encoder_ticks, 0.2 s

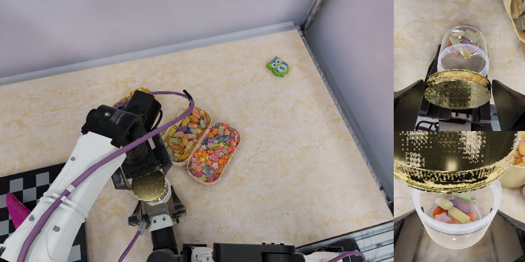R joints 74 135 58 72 74 4, 272 75 28, 100 1 -5, 1 -100 2, 82. L joints -34 119 110 -80 -4 -45, 307 85 115, 2 6 -100, 19 -98 -5, 84. Camera 152 0 740, 36 -10 -93, -24 -97 1
2893,3581,2706,2862,2889,2092,82,1663,3407,3295,1134,2003,1536,84

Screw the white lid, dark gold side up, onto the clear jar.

2893,3581,2706,2862,2889,2092,68,1658,3417,3294,1147,2008,1544,70
